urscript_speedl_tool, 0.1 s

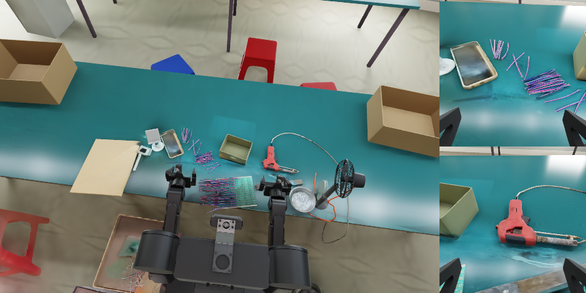R 294 1150 514, 8 35 93, 100 2 -9, 99. L -150 1153 558, 11 37 92, 99 -2 -11, 99. Camera 1269, 2 86 52, 100 -2 0

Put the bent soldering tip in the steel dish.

speedl(in_tool([-0.024, 0.015, -0.011, 0.14, -0.30, -0.05]), a=5) # right
rq_move(2) # right
speedl(in_tool([0.000, 0.000, 0.000, 0.00, 0.00, 0.00]), a=5) # left
rq_move(3) # left
